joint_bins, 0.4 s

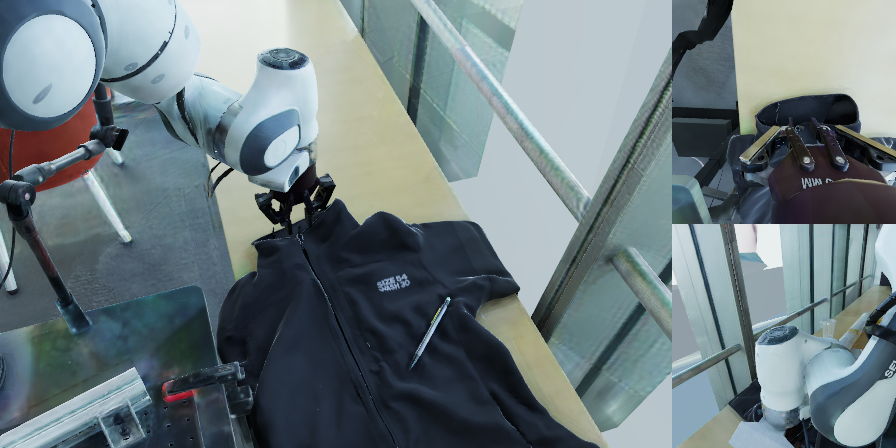R joints 44 51 -3 -98 4 150 122, 497 428 50, 1 0 -100, 99 11 1, 35. Camera 378 -240 836, 18 63 -76, 96 -27 0

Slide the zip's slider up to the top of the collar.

128 109 128 118 127 119 127 154
